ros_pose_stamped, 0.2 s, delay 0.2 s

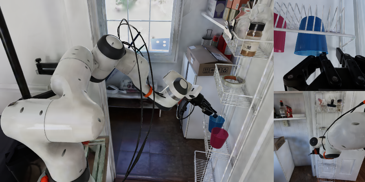R 668 379 16, 76 -30 -58, 30 95 -10, 30. Camera 189 -376 647, 6 85 -53, 100 -6 0
pose: {position: {x: 0.6679, y: 0.3791, z: 0.0163}, orientation: {x: 0.111, y: 0.882, z: -0.111, w: 0.444}}
gripper: {position: 0.0299}

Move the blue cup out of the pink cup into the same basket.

pose: {position: {x: 0.6711, y: 0.3726, z: 0.0238}, orientation: {x: 0.115, y: 0.879, z: -0.118, w: 0.447}}
gripper: {position: 0.0303}
